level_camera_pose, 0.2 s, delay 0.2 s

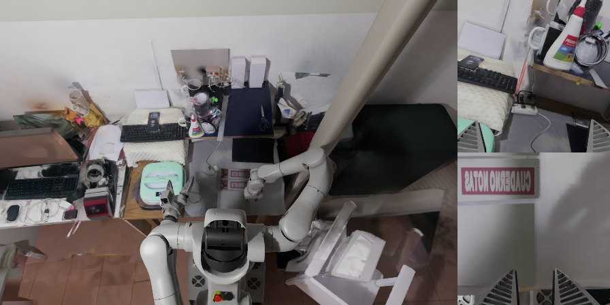R 137 1485 520, -1 100 2, 100 1 -2, 40. L -245 1235 536, 6 34 94, 95 -31 5, 119. Camera 1597, 0 87 49, 100 0 0
R534871380499600502600501498040 L439809384506534594595469505119

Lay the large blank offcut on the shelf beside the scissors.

R534874378500600501600500498040
